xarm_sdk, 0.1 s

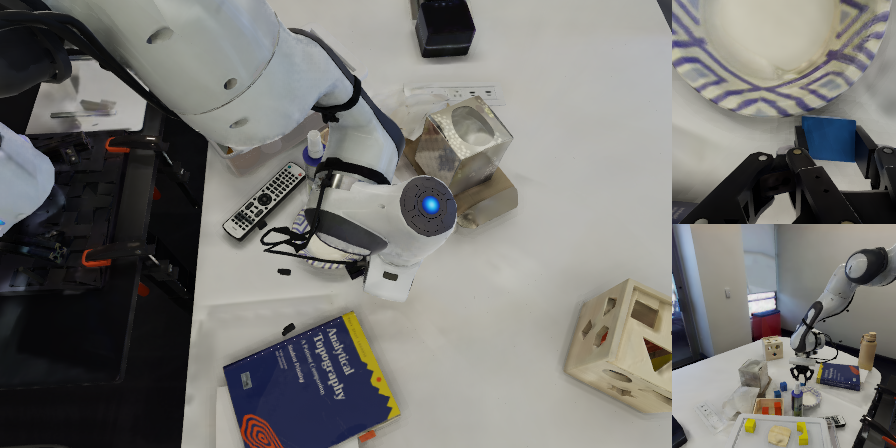R 580 -106 29, -10 19 -98, 91 42 -1, 37. Camera 493 -391 783, 3 44 -90, 100 -8 -1
arm.set_servo_cartesian([579.5, -106.1, 29.4, -179.6, -12.2, 114.8])
arm.set_gripper_position(360)

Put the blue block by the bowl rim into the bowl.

arm.set_servo_cartesian([577.7, -114.3, 88.6, -179.7, -12.4, 115.1])
arm.set_gripper_position(0)
